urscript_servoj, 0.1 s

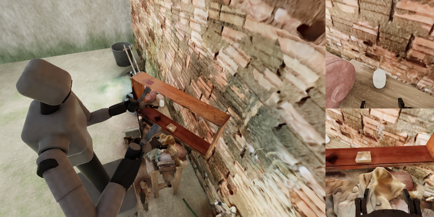R joints 41 61 -64 -120 80 26 -34, 479 -115 172, 73 35 -58, 43 -90 0, 70. L joints -10 5 4 -90 -25 38 36, 565 315 77, 75 34 -56, 42 -91 1, 70. Camera 294 -616 1017, 25 65 -71, 94 -35 0
servoj([0.7153, 1.0566, -1.1137, -2.0987, 1.3933, 0.4603, -0.5895]) # right
rq_move(3) # right
servoj([-0.1695, 0.0800, 0.0731, -1.5774, -0.4425, 0.6619, 0.6300]) # left
rq_move(0) # left

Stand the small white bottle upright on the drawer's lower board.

rq_move(0) # right
servoj([-0.2919, 0.1095, 0.0823, -1.4067, -0.4640, 0.6149, 0.6284]) # left
